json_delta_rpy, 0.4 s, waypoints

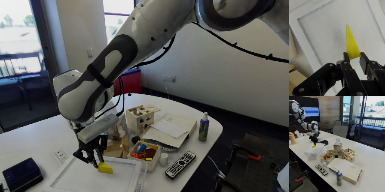R 583 292 184, -20 -7 -98, -4 100 -7, 24. Camera 149 530 629, 60 -71 -37, -77 -63 -3

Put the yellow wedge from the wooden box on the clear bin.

{"arm": {"position": {"x": 6.3, "y": 38.5, "z": -15.5}, "rotation": {"roll": -2.3, "pitch": 2.0, "yaw": 2.4}, "grip": 0.00}}
